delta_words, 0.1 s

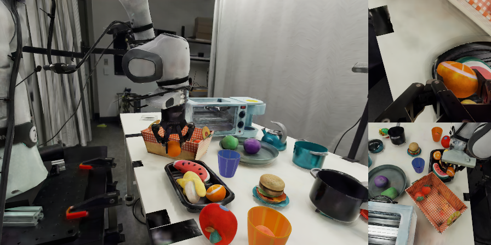R -24 254 580, 2 99 16, 98 -5 18, 42. Camera 349, 1 27 96, 100 -5 0

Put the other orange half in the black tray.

R right 17 up 5 near 27 tipnear 5 ccw 1 tipright 1 close 41
